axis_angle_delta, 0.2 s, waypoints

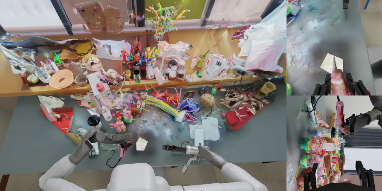R 260 -173 222, 19 98 -9, -3 10 99, 72. L 303 43 241, 2 -68 -73, -100 1 -4, 30. Camera 73 -28 1323, 46 -2 -89, -5 -100 0

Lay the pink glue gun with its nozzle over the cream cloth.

right position: 0.0 0.0 0.0; gripper: 7.2
left position: 0.0 -0.6 -4.7; rotation: 0.99 0.03 -0.16 6.9; gripper: 0.0
